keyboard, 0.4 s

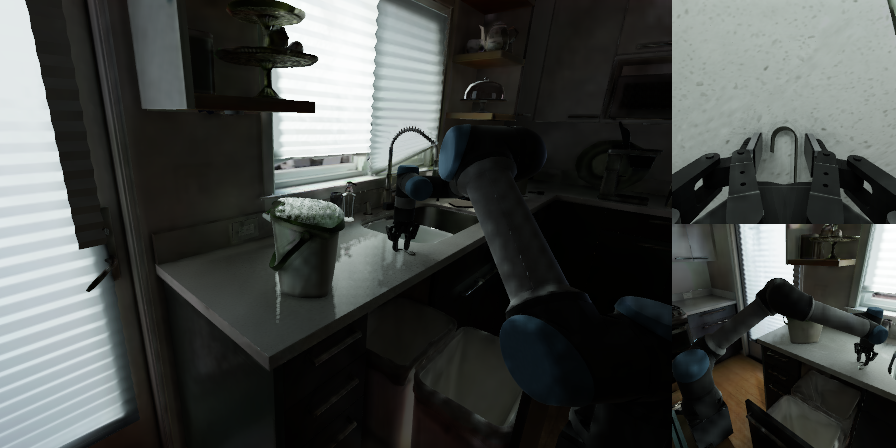R 258 458 1205, -1 100 0, 93 1 38, 38. Camera 479, 1 30 95, 100 -3 0

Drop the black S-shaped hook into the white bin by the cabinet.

> f2 w1
